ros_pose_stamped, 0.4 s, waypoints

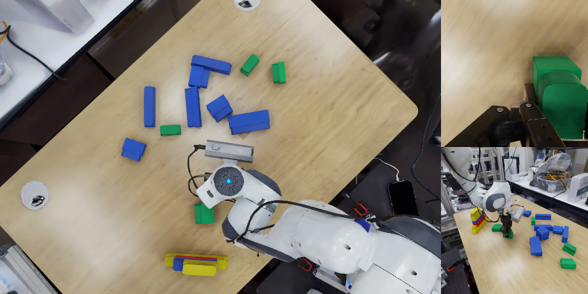R 496 110 26, 0 -1 -100, -81 -59 1, 32. Camera 520 119 1339, 5 -5 -100, -71 -70 0
pose: {position: {x: 0.4962, y: 0.1098, z: 0.0260}, orientation: {x: 0.891, y: -0.453, z: 0.000, w: 0.005}}
gripper: {position: 0.0316}

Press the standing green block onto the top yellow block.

pose: {position: {x: 0.4874, y: 0.1323, z: 0.1331}, orientation: {x: 0.847, y: -0.532, z: -0.001, w: 0.003}}
gripper: {position: 0.0002}
